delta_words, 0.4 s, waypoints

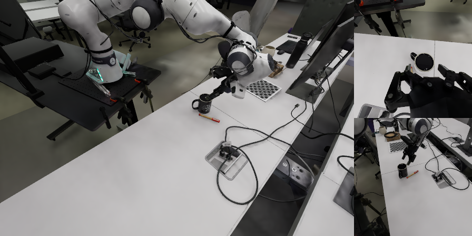R 187 546 686, -51 77 38, 63 4 78, 87. Camera 681, 0 73 68, 100 0 0

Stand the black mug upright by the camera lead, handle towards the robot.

R right 6 up 1 away 7 tipaway 2 cw 1 tipright 1 open 1
